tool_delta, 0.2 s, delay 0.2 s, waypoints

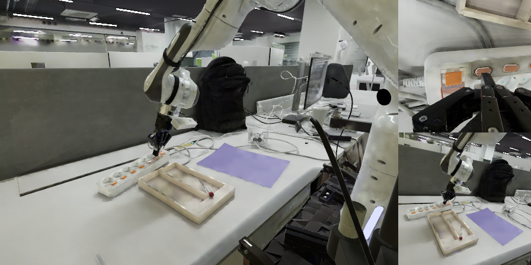R -175 340 783, -30 95 -6, -47 -20 -86, 0. Camera 407, 0 31 95, 100 0 0

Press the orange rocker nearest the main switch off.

R506500498499504499501
